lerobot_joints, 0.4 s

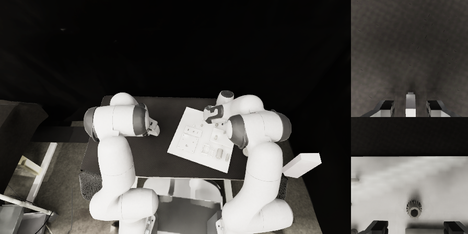R joints 7 35 -2 -115 2 149 66, 597 -185 55, 0 0 -100, -27 -96 0, 57. L joints 7 28 -2 -136 4 164 61, 494 290 25, 0 0 -100, -24 -97 0, 34. Camera -145 49 1152, 57 4 -82, 7 -100 1
{"right_j1.pos": 7.4, "right_j2.pos": 34.6, "right_j3.pos": -1.5, "right_j4.pos": -115.0, "right_j5.pos": 1.6, "right_j6.pos": 149.4, "right_j7.pos": 65.8, "right_grip.pos": 74, "left_j1.pos": 7.4, "left_j2.pos": 27.9, "left_j3.pos": -2.4, "left_j4.pos": -135.8, "left_j5.pos": 3.7, "left_j6.pos": 163.7, "left_j7.pos": 60.8, "left_grip.pos": 43}

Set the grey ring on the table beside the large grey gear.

{"right_j1.pos": 6.5, "right_j2.pos": 36.0, "right_j3.pos": -0.7, "right_j4.pos": -113.4, "right_j5.pos": 0.2, "right_j6.pos": 149.2, "right_j7.pos": 67.2, "right_grip.pos": 73, "left_j1.pos": 7.4, "left_j2.pos": 27.9, "left_j3.pos": -2.4, "left_j4.pos": -135.8, "left_j5.pos": 3.7, "left_j6.pos": 163.7, "left_j7.pos": 60.8, "left_grip.pos": 43}
